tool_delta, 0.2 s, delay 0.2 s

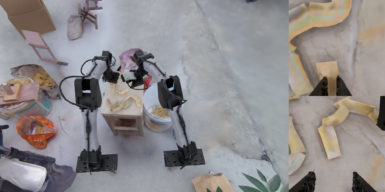R -87 808 571, -52 85 -7, -40 -17 90, 42. L -198 846 619, 17 97 17, 94 -11 -33, 11. Camera 874, 0 86 51, 100 0 0

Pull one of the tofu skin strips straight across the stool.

R498509502498497500499 L498497510500500501489
